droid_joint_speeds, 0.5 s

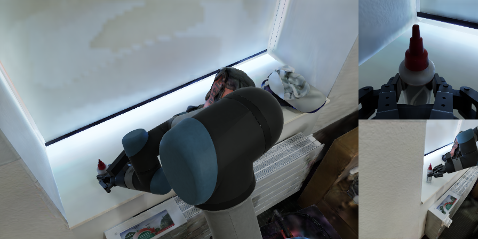R joints -163 -62 109 -15 71 -191, 523 381 74, 67 54 -51, 63 -78 0, 39. Camera -83 330 933, 64 -24 -73, -37 -93 -1

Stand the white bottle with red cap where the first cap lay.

[-0.03, -0.07, 0.07, 0.01, -0.02, -0.01, 0.20]
